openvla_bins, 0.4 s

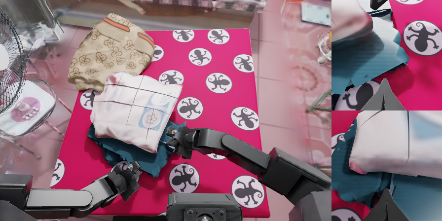R 13 126 808, -71 16 68, 23 -87 45, 0. L -95 227 769, 56 -8 83, 62 71 -35, 0. Camera 849, -1 -46 -89

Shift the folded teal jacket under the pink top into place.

128 126 131 128 128 130 0 133 125 132 128 126 125 0
